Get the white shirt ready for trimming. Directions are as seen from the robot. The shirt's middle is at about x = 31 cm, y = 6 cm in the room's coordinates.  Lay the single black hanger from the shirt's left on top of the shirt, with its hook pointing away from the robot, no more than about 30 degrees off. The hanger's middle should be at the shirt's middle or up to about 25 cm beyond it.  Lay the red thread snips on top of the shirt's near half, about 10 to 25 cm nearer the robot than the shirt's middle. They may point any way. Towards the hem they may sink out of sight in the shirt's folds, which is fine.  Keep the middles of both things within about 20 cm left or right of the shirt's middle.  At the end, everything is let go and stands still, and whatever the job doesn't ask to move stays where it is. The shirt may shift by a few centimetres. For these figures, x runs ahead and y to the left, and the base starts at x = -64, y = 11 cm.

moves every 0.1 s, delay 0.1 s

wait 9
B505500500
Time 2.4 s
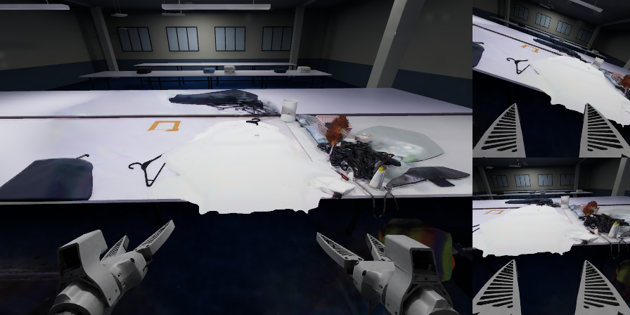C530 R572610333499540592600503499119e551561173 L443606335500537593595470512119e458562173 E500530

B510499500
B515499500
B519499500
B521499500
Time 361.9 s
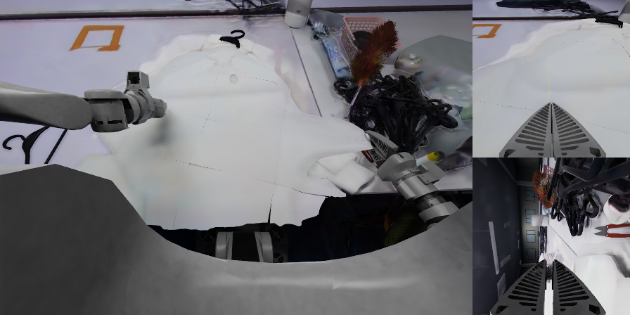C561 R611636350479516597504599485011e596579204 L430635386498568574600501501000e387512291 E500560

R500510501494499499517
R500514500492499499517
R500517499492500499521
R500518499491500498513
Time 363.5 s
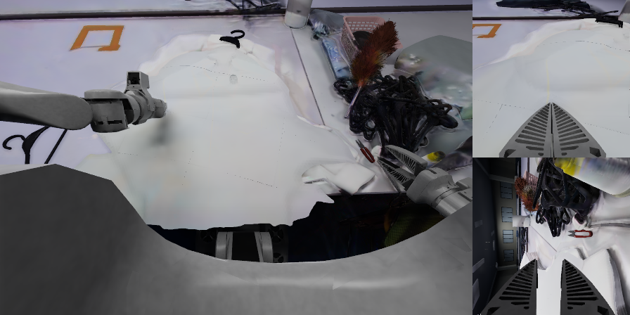C561 R618634328481538590509592463045e600562188 L430635386498568574600501501000e387512291 E500560

R499488484495500500500
R498494488497500500500
R499498494
R500500497
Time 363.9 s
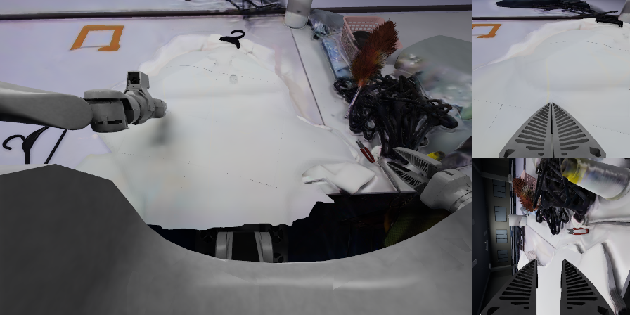C561 R618629323481543588510590458045e600555183 L430635386498568574600501501000e387512291 E500560

hold
hold
R500500501498498498500 L500499500
R501500503498497496500 L500498500
R500500507497493491500 L500495500
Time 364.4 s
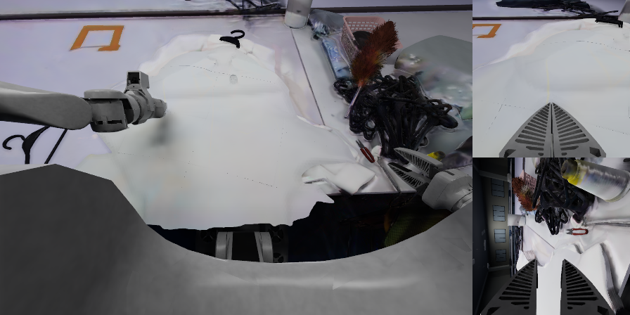C561 R619629323481544587512590457045e601554183 L430635386498568574600501501000e387512291 E500560

R501501509496490487500 L500492500499500500500
R501499512495489485500 L500489500
R500500512495489485500 L499488501499500499500
R500500512495488485500 L498489502
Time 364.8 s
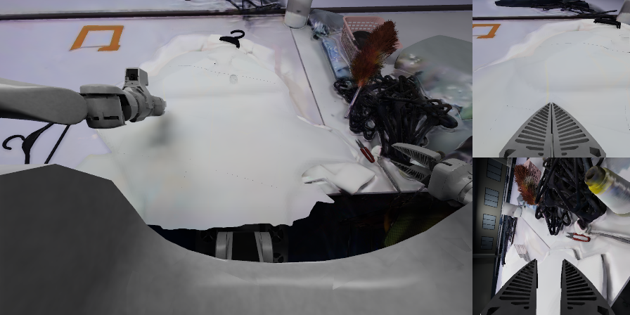C561 R620628326478553582533583455045e607552187 L430633385499569573600502500000e386510289 E500560

R501500512495489485500 L498488503
R499501512495488484500 L498489502499500499514
R499501511495488484500 L497489502498500499506
R499502511495488485500 L496488504499500500506
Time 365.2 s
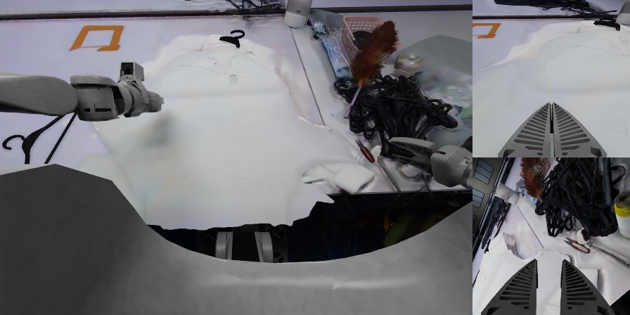C561 R621628331479563575557570457045e615549193 L429629385499570571600501500004e384508285 E500560

R499503511495488485500 L496489504499500500500
R500504511495488485500 L496490503498499499505
R500505511495488484500 L494490504
R499506511494487486500 L493490505499500500500
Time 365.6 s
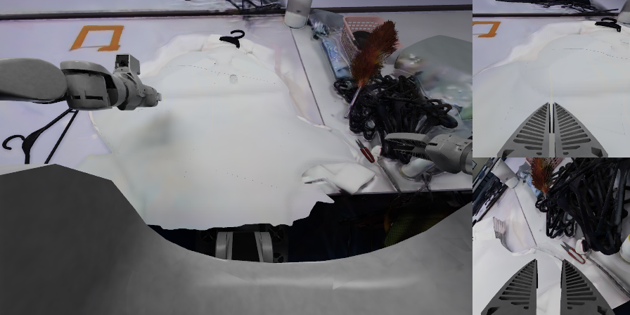C561 R623629336482572567577553464045e622546202 L427626386499572569600501500006e383506282 E500560

R498506511493485489500 L492491504498500500500
R501508510492484489496 L492490505498500500505
R500509509492484490500 L492490505499499500505
R499510509493484490500 L493491505499499500506
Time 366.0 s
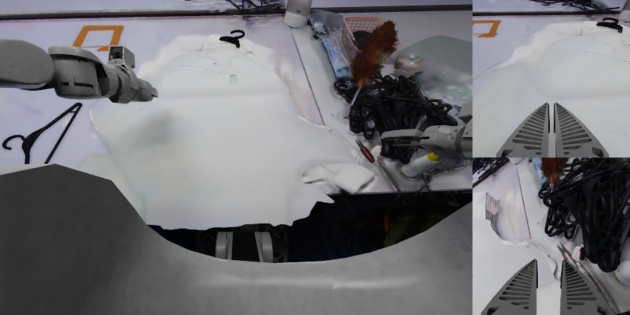C561 R624631340482582555592534479042e629542216 L425622387499574567600501500010e382504279 E500560

R500510510493484490500 L493491504
R500510510493484490500 L493490505499500500505
R500510510492484490500 L493490505498500499500
R499510510492484490500 L492490505498499500505
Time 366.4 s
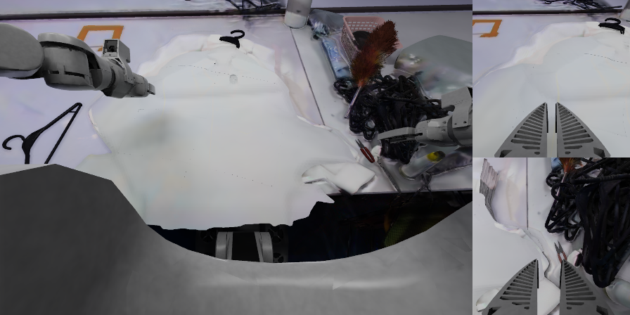C561 R625635343484589543598519497042e632538231 L422620387500576565600501500016e382503277 E500560

R499510511493484490500 L492489506
R499511511493485490500 L492490505499500500505
R500512509493485490500 L492490505
R503493527498486491500 L494491505499499500500
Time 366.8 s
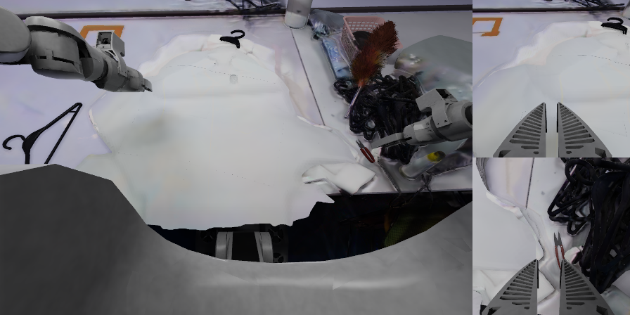C561 R625644341488595529599509513042e633538243 L420617388499577563600501500020e382502276 E500560

R502485537500486491500e498520537 L496493505
R502484534501488492500e498515533 L496495504
R501482534502490494500e498512529 L496496503
R499480532503493496500e498507522 L498497503
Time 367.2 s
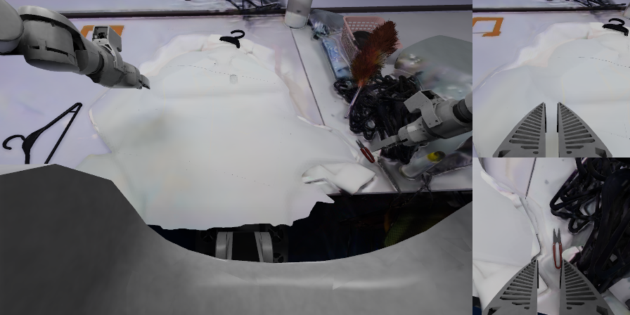C561 R627647342492597521597502525042e632543250 L419615389499578563600501500021e382500276 E500560

R498479529504497498500e499502515 L498498502
R498483522504499500500 L499498502
R499492511 L499498502
R499495507 L499499502
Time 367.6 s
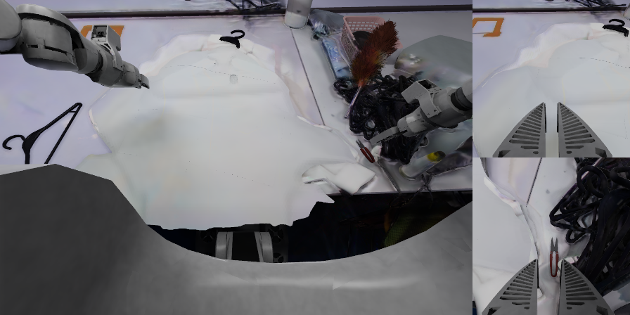C561 R626643347493597523596500528042e632544254 L419615389499578563600501500021e382500275 E500560

R500495507
R500495507
R500496506
R500498503
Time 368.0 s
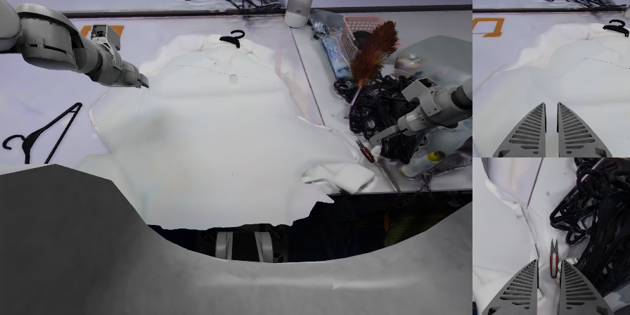C561 R626642349493597524596500528042e632544254 L418614389499578563600501501021e382500275 E500560

hold
hold
R500503497
R500503498
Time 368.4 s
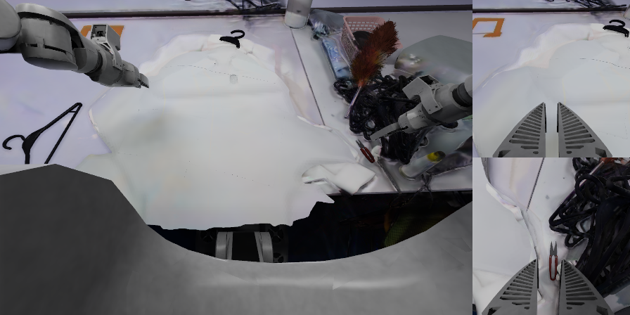C561 R626641350493597525596499528042e632544254 L418614389499578563600501501021e382500275 E500560

R500502498
hold
hold
hold
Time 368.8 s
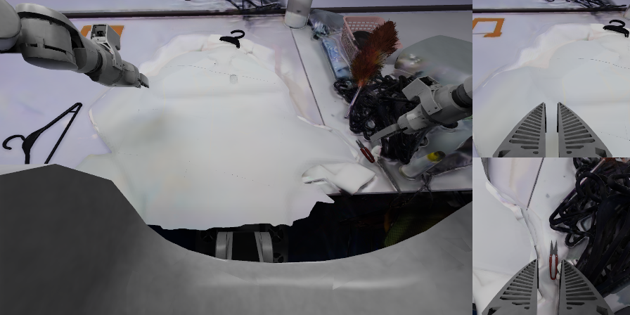C561 R626641350493597525596500528042e632544255 L418614389499578563600501501021e382500275 E500560

hold
R500504502498500499500
R501509503496501499500
R502503523496502498495
R500508529493502497495
R492509530496502499500
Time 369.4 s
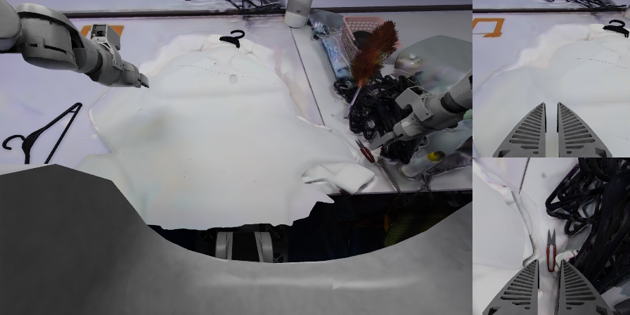C561 R628651345497599513596500527038e630550261 L418614389499578563600501501021e382500275 E500560

R496507533499501499500e486510534
R496507521
R497502516
R499500509
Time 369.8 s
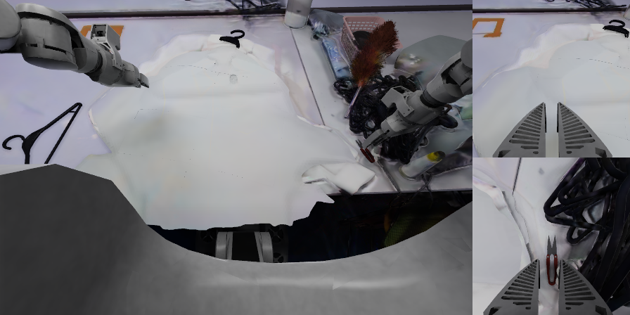C561 R627656351498600509597500526037e625555272 L418614389499578563600501501021e382500275 E500560

R499500505
R500498505
R500498505
R500498504
R500498504
R500498504
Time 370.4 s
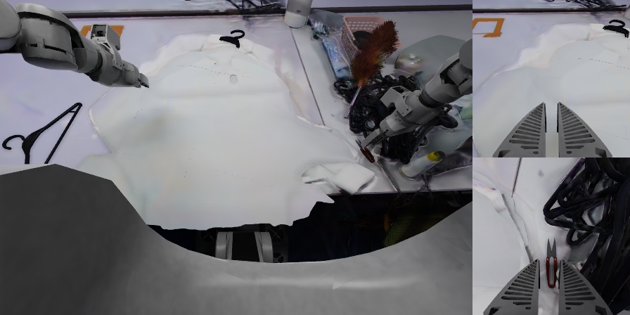C561 R627656352498600509597500526037e625556272 L418614389499578563600501501021e382500275 E500560

R500499503
hold
hold
hold
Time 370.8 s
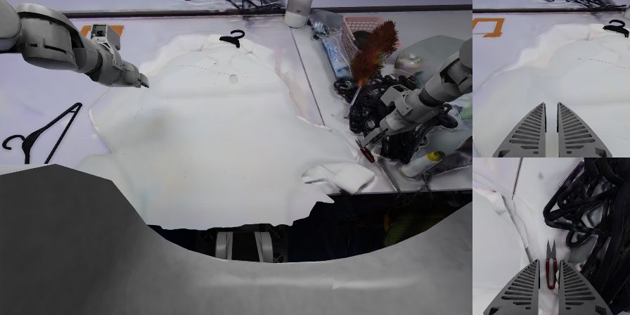C561 R627656353498599510597500526037e624556273 L418614389499578563600501501021e382500275 E500560

R500502501
R500505501
R500504501
R499504500
R499505500
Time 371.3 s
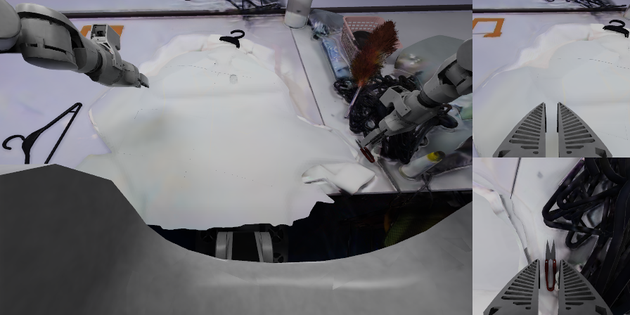C561 R627657353498599510597499526037e624556273 L418614389499578563600501501021e382500275 E500560

R500507500
R500506499e503495499
R499505498e504494499
R504499506
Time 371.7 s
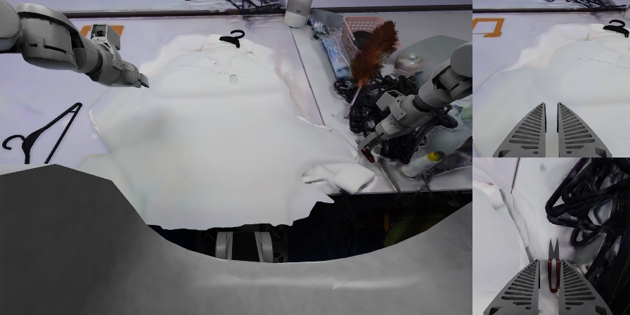C561 R626660353498600509597500526037e624556273 L418614389499578563600501501021e382500275 E500560

R502503503
R500503500
R500504500
R500506499
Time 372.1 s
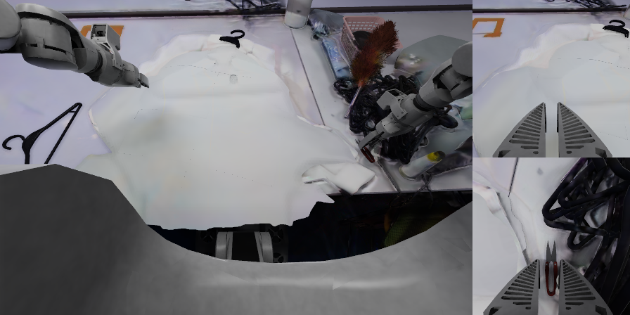C561 R627660354498599510597500526037e624556273 L418614389499578563600501501021e382500275 E500560

R500506499
R501507498
R501508497e502497499
R500507497e503496499
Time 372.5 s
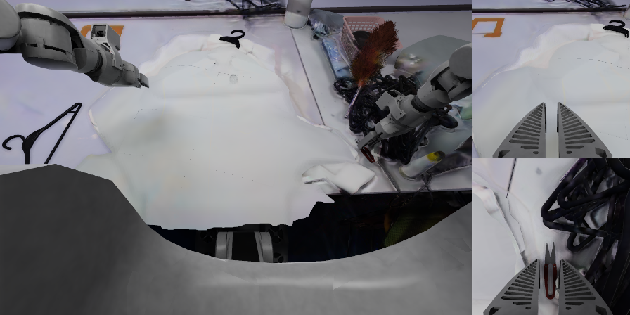C561 R627663353498600510597500526037e624556273 L418614389499578563600501501021e382500275 E500560

R502499505
R501500503
R500502500
R499503500
